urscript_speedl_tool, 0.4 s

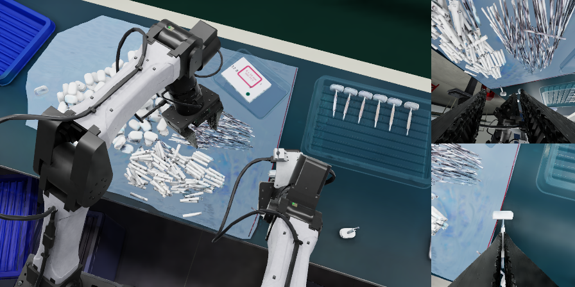R 133 848 219, -2 88 47, 100 4 -2, 5. L -27 777 318, 24 92 -31, 72 5 70, 54. Camera 890, 0 93 36, 100 0 0

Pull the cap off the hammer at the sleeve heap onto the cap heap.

speedl(in_tool([0.016, -0.041, 0.013, 0.40, 0.00, -0.55]), a=5) # right
rq_move(249) # right
speedl(in_tool([-0.041, 0.023, 0.025, -0.03, -0.09, -0.08]), a=5) # left
rq_move(108) # left
